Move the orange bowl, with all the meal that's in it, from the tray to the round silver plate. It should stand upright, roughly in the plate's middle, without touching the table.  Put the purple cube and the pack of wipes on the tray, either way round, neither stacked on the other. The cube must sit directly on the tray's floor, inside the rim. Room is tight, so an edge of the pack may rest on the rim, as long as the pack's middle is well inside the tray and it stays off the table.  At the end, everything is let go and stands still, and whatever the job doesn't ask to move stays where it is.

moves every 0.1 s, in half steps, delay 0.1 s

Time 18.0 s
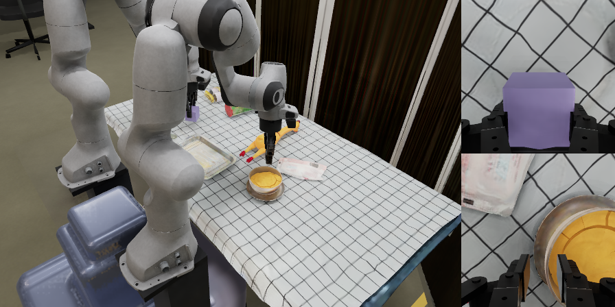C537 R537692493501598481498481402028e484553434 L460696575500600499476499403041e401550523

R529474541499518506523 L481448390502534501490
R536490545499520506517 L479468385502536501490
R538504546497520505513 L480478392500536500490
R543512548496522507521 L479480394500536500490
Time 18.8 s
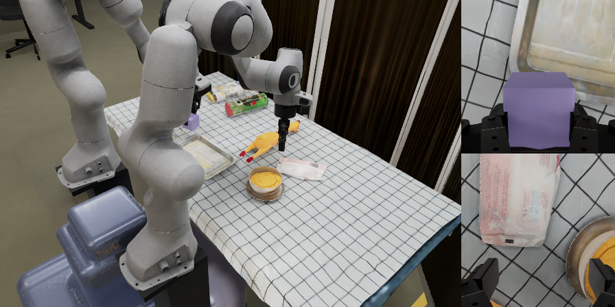C537 R550687504498598478481478404073e491558440 L462690547499600498444498417041e391546507

R531546540499516506508 L484508411504534497490
R519536530499512506500 L484504438504524497490
R509536522499508506500 L484516461504516497490
R502532514501506507500 L486522479504510497490
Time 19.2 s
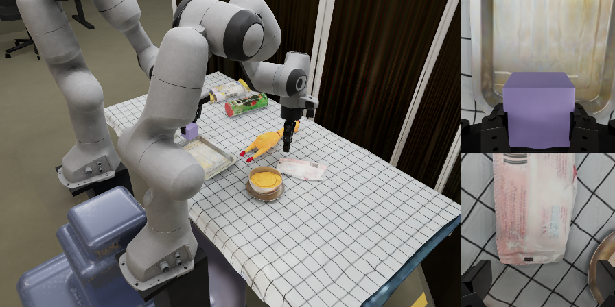C537 R555693508496597477475477406083e496563446 L462692535498600498432498426041e390546504

R499528511502504505500 L487530487504506497490
R497526510502504505500 L487534489504506497490
R499522511503504504500 L489532490
R499520511503504504500 L490526493
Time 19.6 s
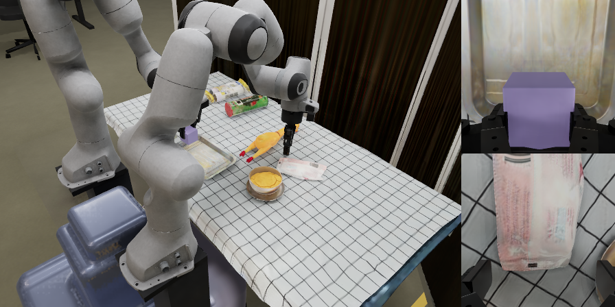C537 R555697509495597476475476406083e499565448 L461696533500600499431499428041e393547506

R499518511 L490520493
R501516512505502503500 L491518496
R501516512505502503500 L491516496
R501516512505502503500 L490514497504502500490
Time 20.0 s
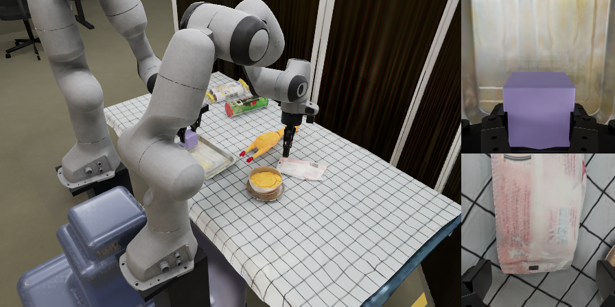C537 R555699509494597475474475407083e499566449 L461700532500600498429499429041e397547508

R501514512505502503500 L490508497
R501510512506502501500 L492504498
R501508512506502501500 L493498501
R499506511506502501500 L493496501
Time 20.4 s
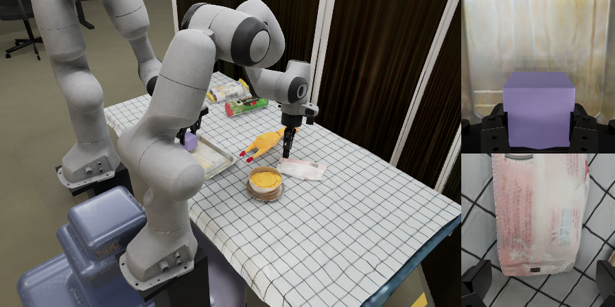C537 R555700509494597475474475407083e500567449 L461702532499600498429498430041e399548510

R500506509 L495494502
R498504508 L495494502
R497504505 L493494501
L493494501
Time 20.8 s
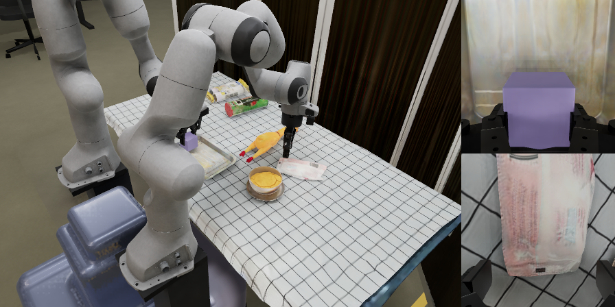C537 R556701510494597477473477407083e500567450 L461703532499600499429499430041e399548510

L493494501
L493494501
L496494500
L497494501
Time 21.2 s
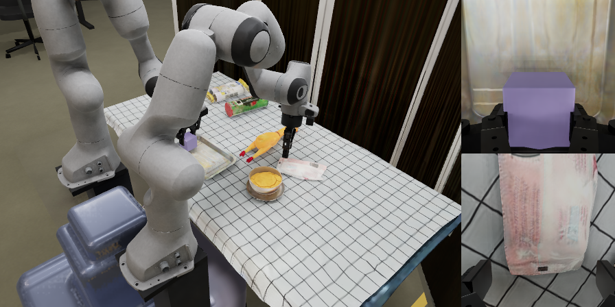C537 R555701510494597478473477406083e500567450 L460703532499600500429499430041e399548510

L500496500
hold
hold
hold
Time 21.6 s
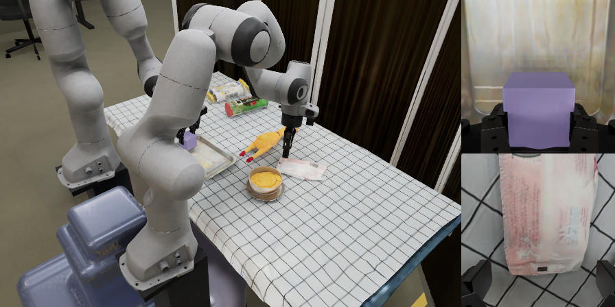C537 R556701510494597478474477406083e500567450 L460702532500600501429500430041e398547509

hold
R500514500 L499516502
R504528502 L499530502
R504540500 L500538504
R504546500 L500542504
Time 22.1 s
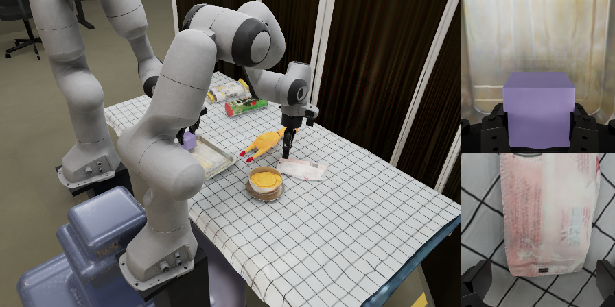C537 R556702510494597478474477406083e501568450 L459702532500600502428501430041e399548510

R504544500 L503538504
R504540502 L504532504
R504530504 L506522505
R504522504 L508516506
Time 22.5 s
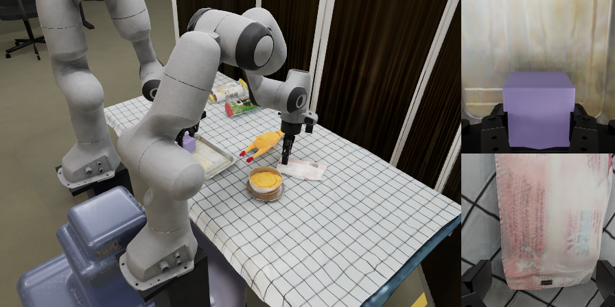C537 R555709510493597479474477406083e503571452 L459706532500600501428501430041e402549513

R505514503 L510512507
R504508502 L510512507
R504504502 L510512507497500501527
R504502502 L510512507497500501527
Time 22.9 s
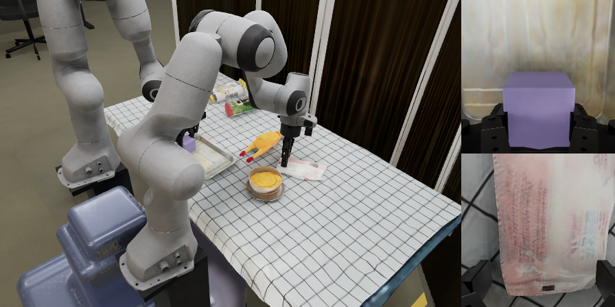C537 R555711510493597479474477406083e503572453 L459707532500600501429501430041e403549513

R504502502 L509510504497500501527
R504502502 L506506501498502499520
R504502502 L503502499498502499511
R504502500
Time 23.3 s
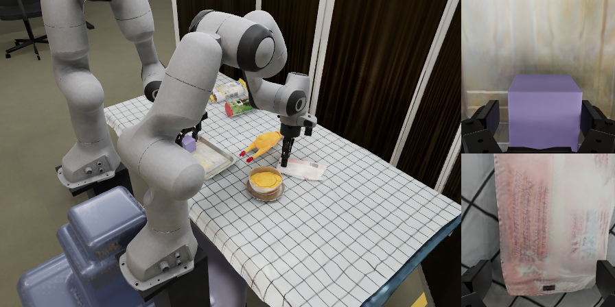C537 R555711510493597479474478406083e503572453 L460708533500600500429500429067e405550515

R504502500
R506500501
R504500500
hold
